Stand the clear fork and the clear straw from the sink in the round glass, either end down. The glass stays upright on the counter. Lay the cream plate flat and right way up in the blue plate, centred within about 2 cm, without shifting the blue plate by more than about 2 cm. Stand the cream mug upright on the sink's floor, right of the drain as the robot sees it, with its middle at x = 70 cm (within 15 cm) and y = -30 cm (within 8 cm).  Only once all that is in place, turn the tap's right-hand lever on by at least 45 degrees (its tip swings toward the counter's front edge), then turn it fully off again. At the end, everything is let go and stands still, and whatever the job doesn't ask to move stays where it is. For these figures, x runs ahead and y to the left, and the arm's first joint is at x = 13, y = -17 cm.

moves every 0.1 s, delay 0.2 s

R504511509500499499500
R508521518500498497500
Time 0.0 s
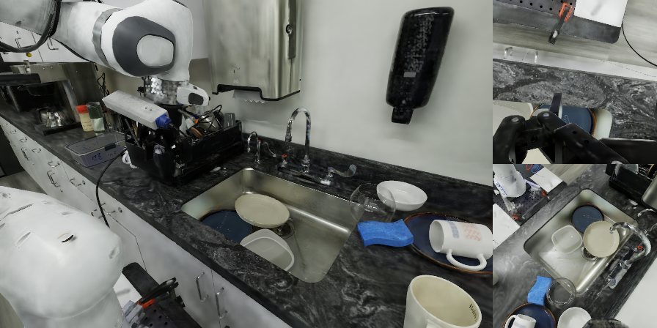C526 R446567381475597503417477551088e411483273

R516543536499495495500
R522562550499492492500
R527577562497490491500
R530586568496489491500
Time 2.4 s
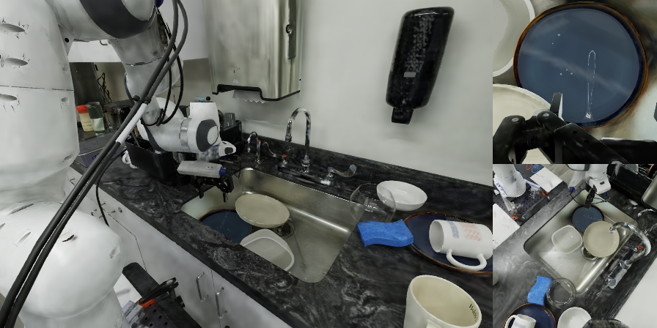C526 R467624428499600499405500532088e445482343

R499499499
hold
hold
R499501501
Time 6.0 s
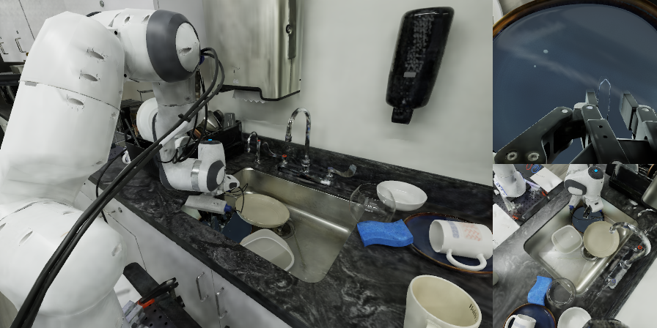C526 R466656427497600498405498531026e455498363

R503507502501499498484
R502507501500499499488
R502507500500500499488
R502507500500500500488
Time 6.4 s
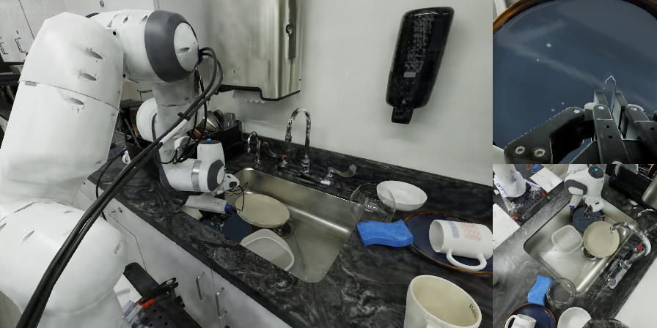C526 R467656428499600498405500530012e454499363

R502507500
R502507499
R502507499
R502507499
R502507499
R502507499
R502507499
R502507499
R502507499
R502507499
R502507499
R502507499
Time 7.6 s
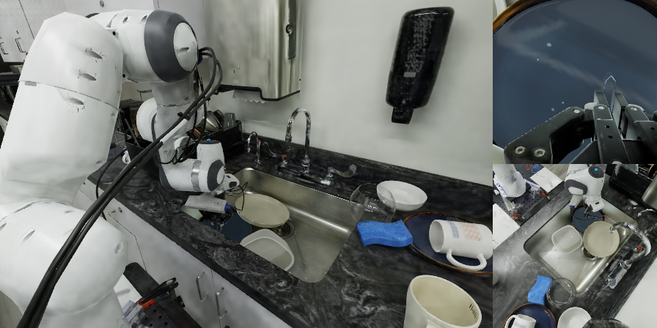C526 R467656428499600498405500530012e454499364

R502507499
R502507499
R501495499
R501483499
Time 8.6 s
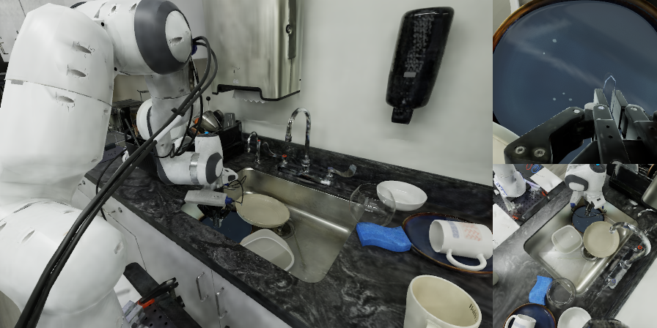C526 R466646426500600495402501518012e450491356

R535407437487466492490
R553412445485471487490
R566422457485478484490
R573431466485482484490
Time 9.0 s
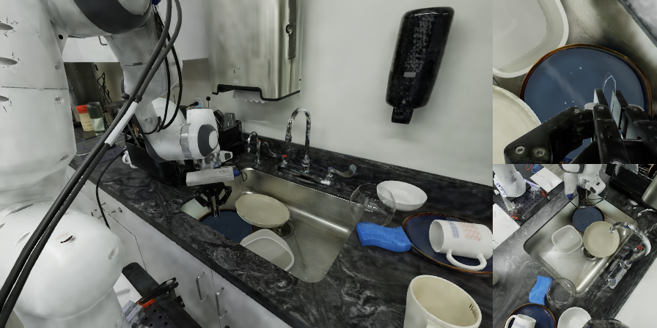C526 R474622412510598485402508483012e444480339

R578437475485485485490
R582440481485486486490
R582441484485487487490
R582441485484487487490
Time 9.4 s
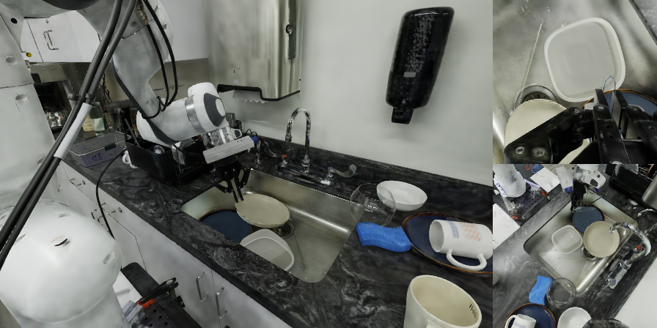C526 R497604404531592475408522466012e441476329

R581441485484487487490
R580442486484487487490
R580444486484487487490
R581445486484487487490
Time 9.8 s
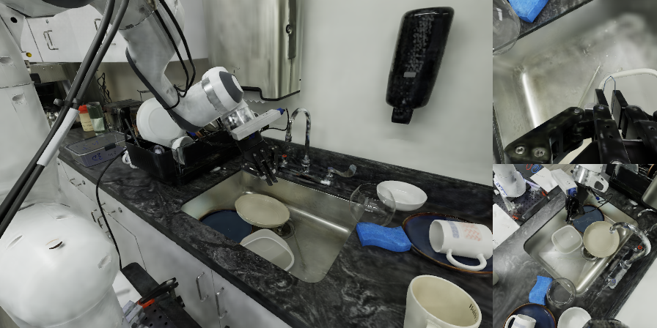C526 R523587401549581468418531452012e443476329

R583450485483487487490
R585453484482487487490
R587459483480486488490
R589465483479486489490
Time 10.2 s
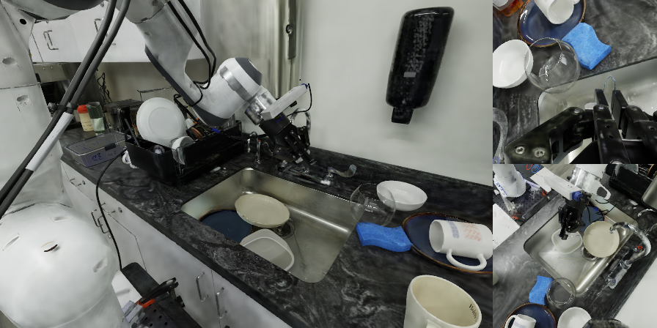C526 R548573397566567465431535437012e447477330

R591472483478485490490
R593478483477484491490
R593484483478483492490
R592488483478484492490
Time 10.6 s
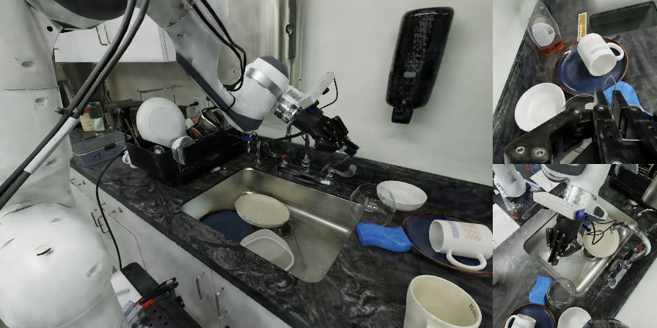C526 R576564392580548464446529421012e454480333

R580489485481486493490
R569489489483488494490
R544490495489492496490
R524490500494496498490
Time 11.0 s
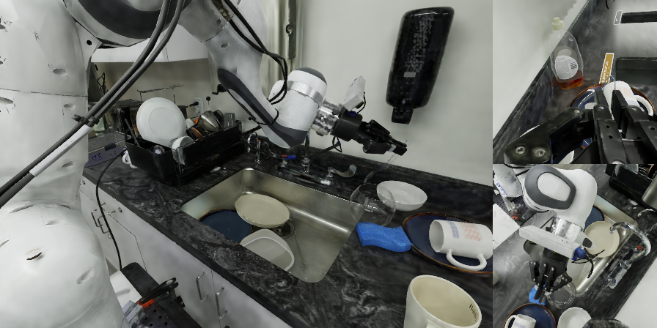C526 R601563386589534468461516409012e463485337

R504490504498499501490
R493490505500500502490
R489490504501501502490
R487491501501502503490
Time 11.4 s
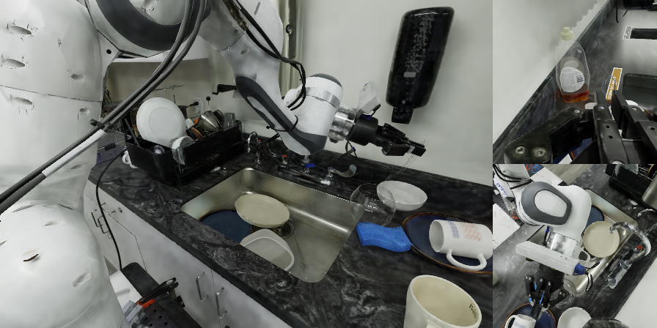C526 R606563386590531470465514407012e467488339

R489491498501502503490
R490490495501502503490
R492490494500502502490
R492489493500502502490
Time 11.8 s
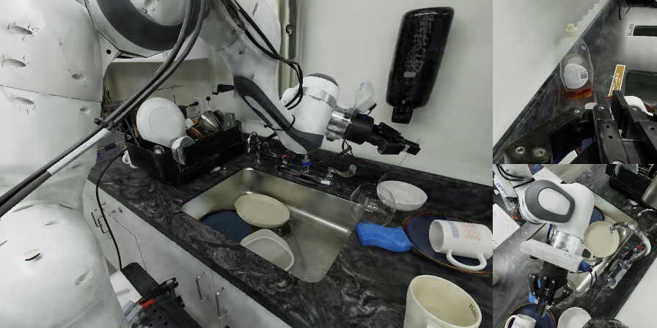C526 R605563388590532471465514408012e466488340

R492489493500502502490
R492489493500502502490
R493490493
R494493493
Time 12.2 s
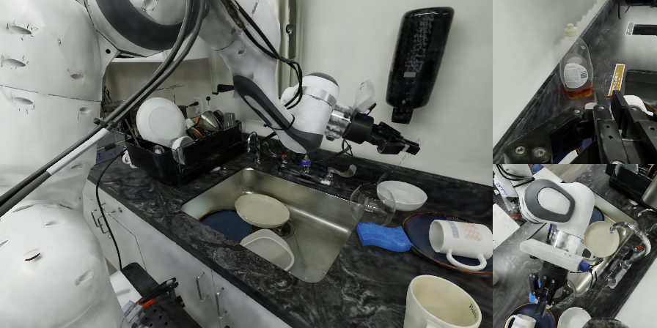C526 R604562388590532470464515408012e466487339

R495498494
R497502496
R499503498
R500502500
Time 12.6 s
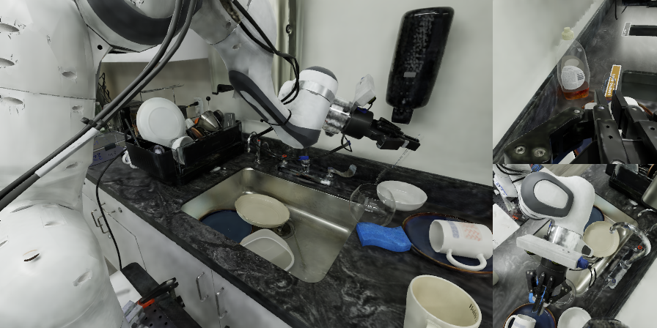C526 R603560387589533469463514408012e465486338

hold
hold
hold
hold
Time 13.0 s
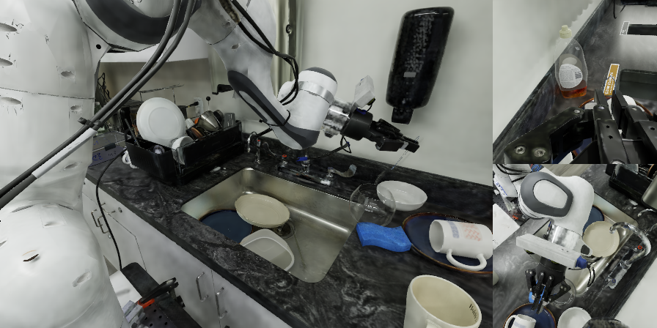C526 R602560386589533469463514408012e465486338

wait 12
R499513502
R497525503
R495540505
R493550506
R492551507
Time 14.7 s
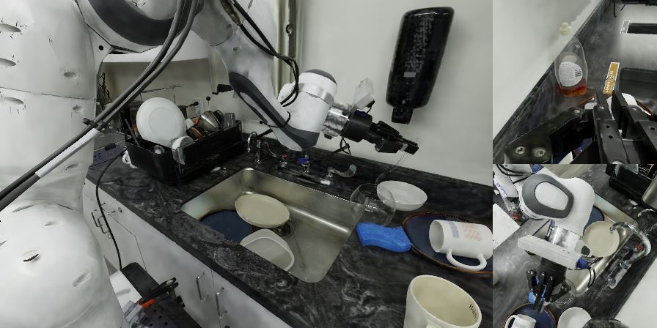C526 R602565387589534469463513408012e466487339

R492548507
R493540506
R494532505501499497490
R495525504501499497490
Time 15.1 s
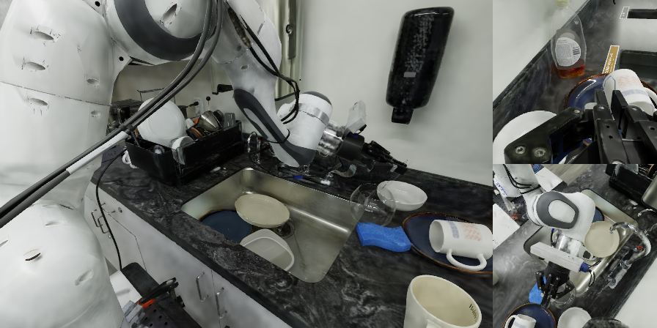C526 R600579388588535468462512408012e469491343

R496520503501499497490
R497512503501499497490
R498506502501499497490
R499501502501499497490
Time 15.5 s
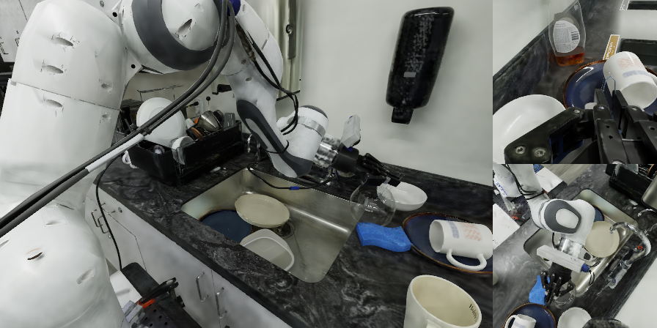C526 R598588389588535468462512408012e471494346

R500499502501499497490
R500498502501499497490
R500498502501499497490
hold
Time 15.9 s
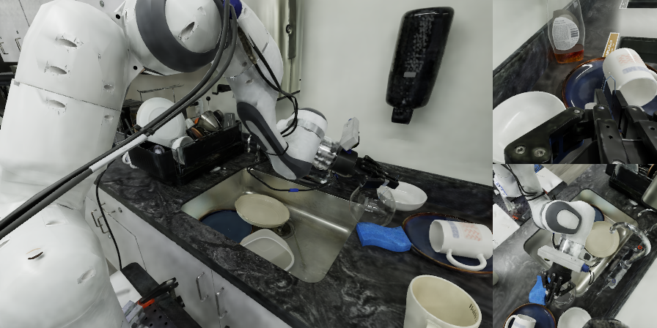C526 R598588389588535468462512408012e471495347

hold
R499501499
R499501498
R499501498
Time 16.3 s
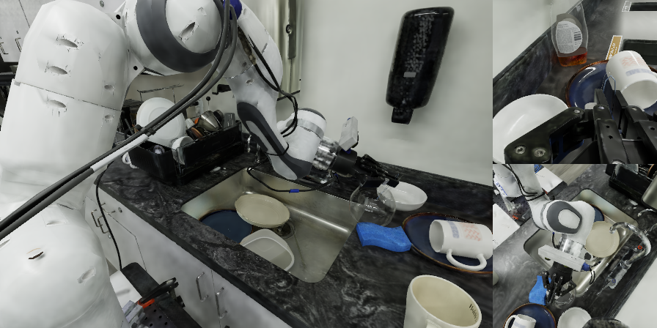C526 R599588390589533469463514408012e471495347

R499500498
hold
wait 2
R499499499500500500524
R499499499500500500524
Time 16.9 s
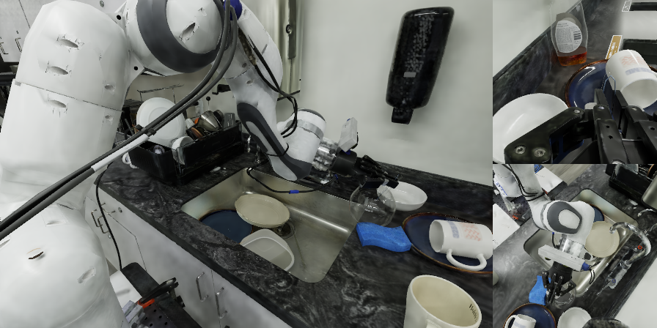C526 R598589390589533469463514408012e471495347

R499499499500500500524
R499499499500500500515
R499499500500500500506
hold
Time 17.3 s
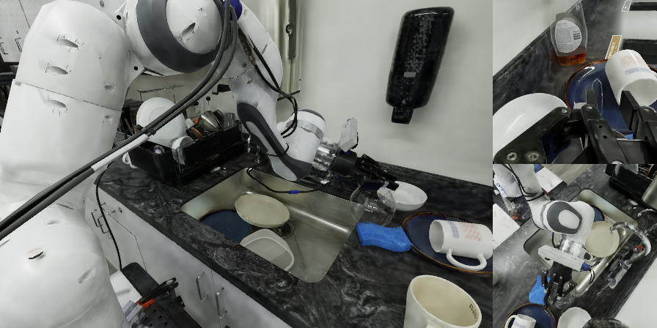C526 R598589390589533468462514408033e471495347

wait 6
R493488500
R487478501
R478473498505505502500
R471473495509510505500
